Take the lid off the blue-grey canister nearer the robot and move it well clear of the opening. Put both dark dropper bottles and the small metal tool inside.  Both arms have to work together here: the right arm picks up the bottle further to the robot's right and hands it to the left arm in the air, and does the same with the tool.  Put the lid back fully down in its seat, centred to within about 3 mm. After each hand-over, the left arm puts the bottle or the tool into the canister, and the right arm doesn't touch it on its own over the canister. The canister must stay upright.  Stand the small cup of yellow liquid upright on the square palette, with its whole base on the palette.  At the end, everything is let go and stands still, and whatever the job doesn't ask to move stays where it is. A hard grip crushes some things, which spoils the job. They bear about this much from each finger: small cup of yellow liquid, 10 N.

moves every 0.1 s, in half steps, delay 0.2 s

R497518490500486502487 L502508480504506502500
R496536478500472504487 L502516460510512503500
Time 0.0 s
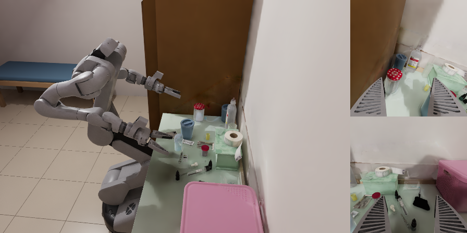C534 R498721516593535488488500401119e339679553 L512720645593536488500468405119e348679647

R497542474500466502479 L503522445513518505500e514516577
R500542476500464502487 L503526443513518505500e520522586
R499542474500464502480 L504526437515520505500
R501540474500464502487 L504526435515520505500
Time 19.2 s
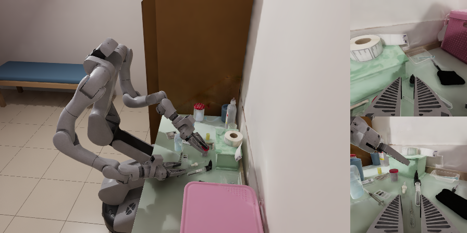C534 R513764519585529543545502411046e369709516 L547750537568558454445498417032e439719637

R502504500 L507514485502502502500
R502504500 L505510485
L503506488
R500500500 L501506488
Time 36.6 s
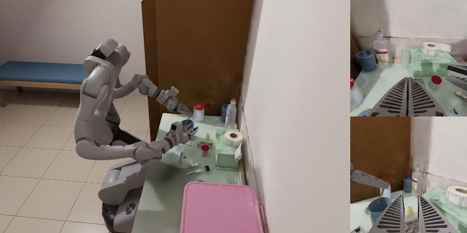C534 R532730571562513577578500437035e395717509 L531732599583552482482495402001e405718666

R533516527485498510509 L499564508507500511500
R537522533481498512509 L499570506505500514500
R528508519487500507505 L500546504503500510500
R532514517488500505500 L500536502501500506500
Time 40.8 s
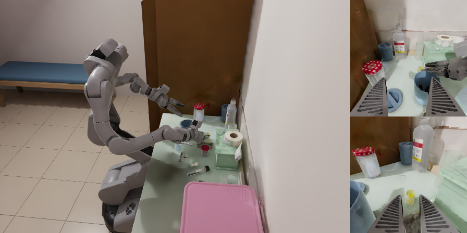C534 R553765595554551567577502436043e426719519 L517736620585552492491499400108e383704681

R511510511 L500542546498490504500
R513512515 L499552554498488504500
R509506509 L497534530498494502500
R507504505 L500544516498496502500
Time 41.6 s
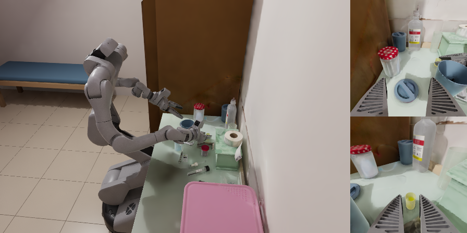C534 R556768599554551567577502436043e429718522 L517752635583556501502499400108e376699683

R507506507 L505554506500500504500e503510488
R507508507 L505558506
R504504504 L506530501
R502500500498500500484 L502510498
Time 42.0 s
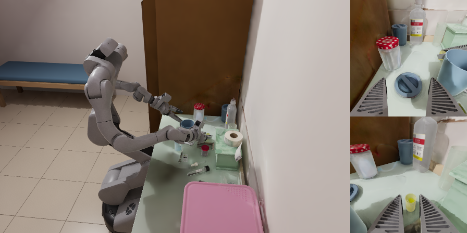C534 R557769600554551567577502436043e430718523 L517762637582557501502499400108e376700682

R500500500498500500484
R500500500500502502493
hold
hold
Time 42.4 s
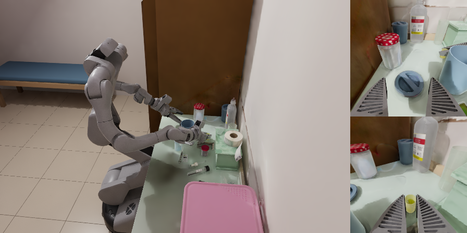C534 R558770601555551567577501436027e431718524 L518764637582557501502499400108e377700682

hold
R498488496
R498476496
R496474498
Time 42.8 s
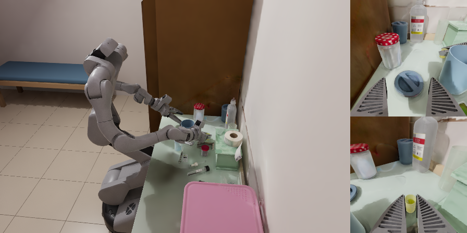C534 R558769600555551566577501436027e431718524 L518764637582557501502499400108e377700682

R496486500
R494490501
R494488501
R494488499
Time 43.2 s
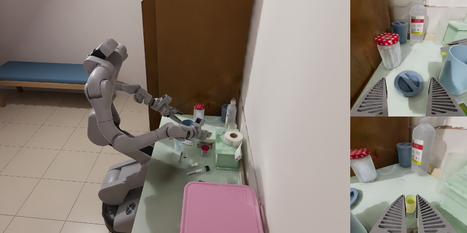C534 R558765600555551566576501435027e431718523 L518764637582557501502499400108e377700682

R494490499
R494492499
R494492501
R494492501
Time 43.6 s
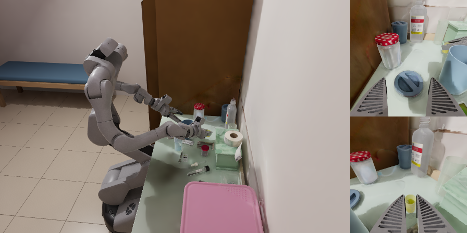C534 R558762600555551566576501435027e431718523 L518764637582557501502499400108e377700682

R494496501
R494500501
R494502501
R496502500
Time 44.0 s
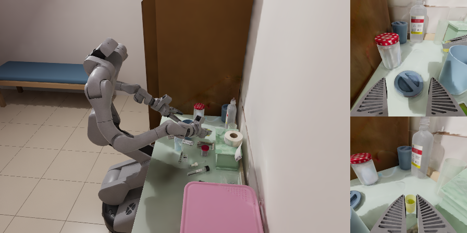C534 R558760599555551566576501435027e431718522 L518764637582557501502499400108e377700682

R496502502
R496502502
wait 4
R491472495
R485444487
R487448489
R485450489
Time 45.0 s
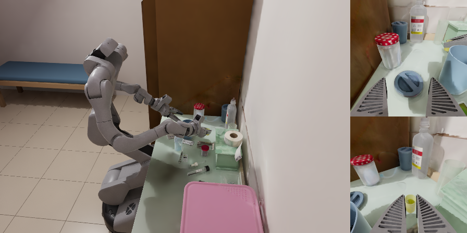C534 R557757599555551566576502435027e431718521 L518764637582557501502499400108e377700682

R481438488
R481434486
R466442485 L508508499
R454450482 L516518500498500502500
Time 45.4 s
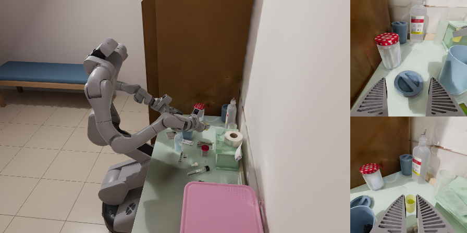C534 R553745596555551566576502435027e430717518 L518764637582557501502499400108e377700682

R448458485 L520518500
R440476486 L520518504
R430490485 L520520504
R426498487 L518520502500498502500
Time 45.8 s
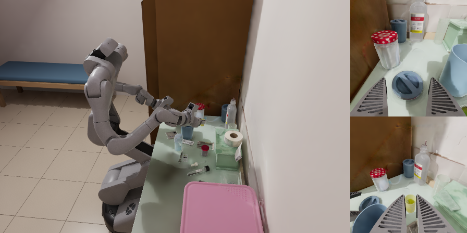C534 R545735593555551566576502435027e426717515 L520767636582558500502498400108e380702681

R425504495 L516516502
R424506499 L514518501
R426508501 L510518501
R427510511 L508514499
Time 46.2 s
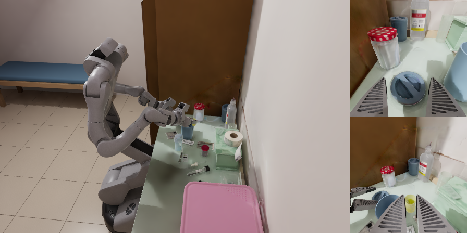C534 R531733590555551566576502435027e415718512 L524771637581558501503498400108e383705679

R428510521 L506510499
R434508521 L504510500
R436510528 L502506502500500500464
R437512536 L502502502502500500464
